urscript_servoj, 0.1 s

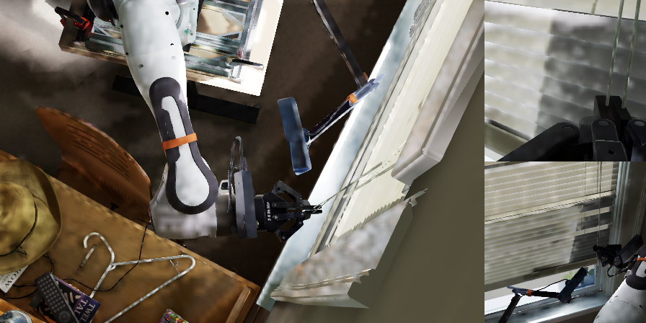R joints 13 13 15 -102 83 103 66, 464 515 492, -32 94 -14, 94 33 0, 6. Camera 659 406 1932, -17 -5 -98, -26 97 0
servoj([0.2336, 0.2325, 0.2641, -1.7802, 1.4522, 1.7950, 1.1439])
rq_move(237)

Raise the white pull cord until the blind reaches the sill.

servoj([0.2327, 0.2005, 0.2653, -1.6964, 1.4380, 1.7797, 1.2627])
rq_move(254)
